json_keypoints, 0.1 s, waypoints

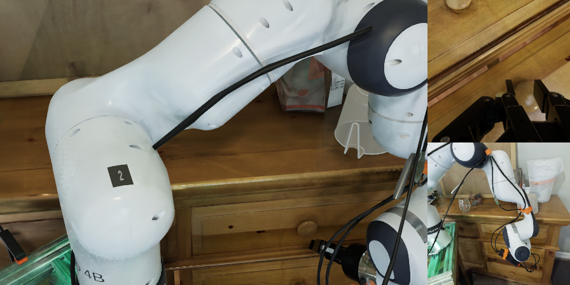R 459 -23 -192, 19 83 -52, -67 50 55, 29. Camera -187 -390 604, 54 60 -58, 74 -67 0
{"arm": {"points": [436.0, -122.6, -129.3, 475.4, -35.1, -205.4, 442.9, -10.7, -178.5]}}

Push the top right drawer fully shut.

{"arm": {"points": [444.5, -148.9, -87.2, 493.9, -68.4, -173.7, 435.5, -25.7, -121.1]}}
